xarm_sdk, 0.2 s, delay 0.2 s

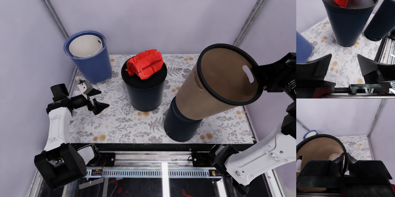R 178 -303 519, 97 15 -18, 12 -98 -17, 12. L 270 260 196, 54 -80 -27, -83 -56 2, 91. Camera -123 13 858, 51 2 -86, 1 -100 -2
right.set_servo_cartesian([178.0, -303.4, 518.9, -137.5, -75.6, -34.6])
right.set_gripper_position(110)
left.set_servo_cartesian([270.1, 260.5, 196.1, 175.4, -74.3, -51.3])
left.set_gripper_position(850)

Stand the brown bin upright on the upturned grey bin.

right.set_servo_cartesian([181.2, -291.1, 505.0, -149.0, -74.3, -20.8])
right.set_gripper_position(0)
left.set_gripper_position(847)
